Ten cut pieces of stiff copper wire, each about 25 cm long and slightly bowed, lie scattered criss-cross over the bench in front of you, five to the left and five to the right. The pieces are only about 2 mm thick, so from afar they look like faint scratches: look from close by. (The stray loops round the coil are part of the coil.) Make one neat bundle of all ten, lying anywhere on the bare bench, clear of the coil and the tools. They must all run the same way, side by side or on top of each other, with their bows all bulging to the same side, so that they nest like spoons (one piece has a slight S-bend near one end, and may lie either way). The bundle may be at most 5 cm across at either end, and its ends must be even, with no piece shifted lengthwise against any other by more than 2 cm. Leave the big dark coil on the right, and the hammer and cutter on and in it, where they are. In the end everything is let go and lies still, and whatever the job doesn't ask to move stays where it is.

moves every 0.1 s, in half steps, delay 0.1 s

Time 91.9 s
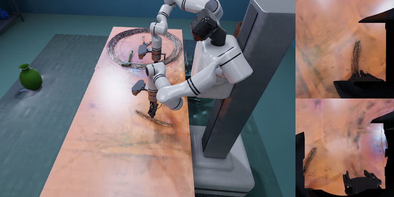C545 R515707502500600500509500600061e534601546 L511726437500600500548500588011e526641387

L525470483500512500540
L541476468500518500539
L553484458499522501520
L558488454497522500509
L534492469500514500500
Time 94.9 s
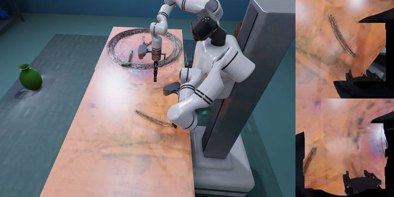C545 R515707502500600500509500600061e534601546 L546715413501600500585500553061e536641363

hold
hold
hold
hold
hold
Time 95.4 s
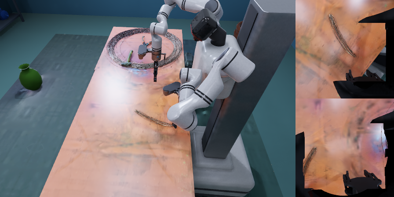C545 R515707502500600500509500600061e534601546 L546715413501600500585500553061e536641363

done
